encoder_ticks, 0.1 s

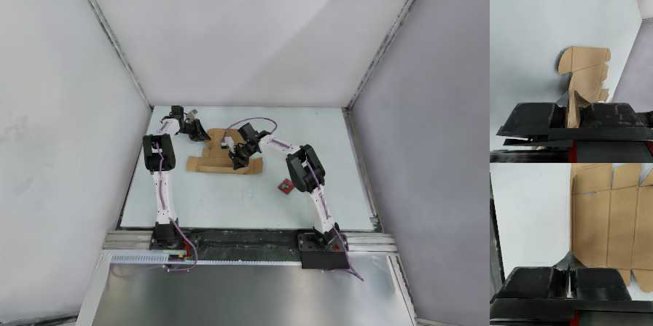R joints 37 129 99 -35 -40 -36, 337 67 54, -13 70 -70, 98 -4 -22, 1. L joints 4 144 115 -38 43 -15, 528 220 26, 33 -66 -68, 3 -71 70, 11. Camera -179 2 985, 50 2 -87, 1 -100 -1
2469,3517,3179,1645,1594,1638,1,2090,3691,3354,1620,2532,1877,11

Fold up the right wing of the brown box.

2469,3517,3179,1644,1594,1638,0,2093,3686,3361,1636,2540,1877,0
